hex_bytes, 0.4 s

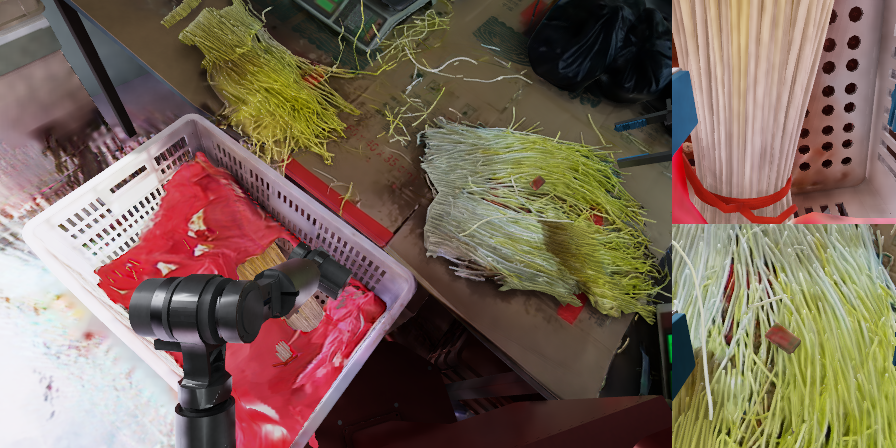R 625 543 464, -64 74 19, 21 -7 98, 74. L 54 912 249, 11 99 6, 67 -12 73, 74. Camera 760, 12 89 43, 99 -13 0

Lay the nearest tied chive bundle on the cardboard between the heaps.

80080080080080080000076F7BA867A0F71687500B
